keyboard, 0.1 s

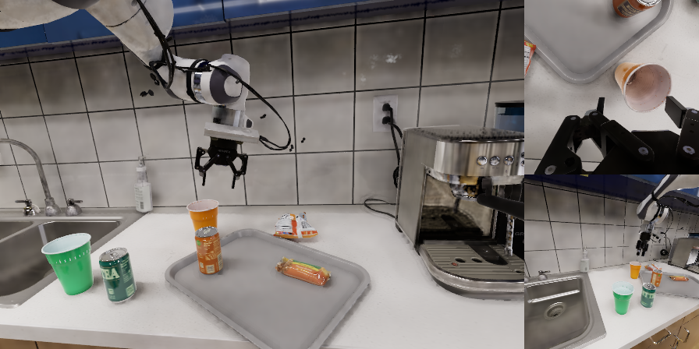R -141 224 755, -24 97 -4, -95 -24 -21, 78. Camera 395, -2 26 97, 100 7 0

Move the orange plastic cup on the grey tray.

> f1 x1
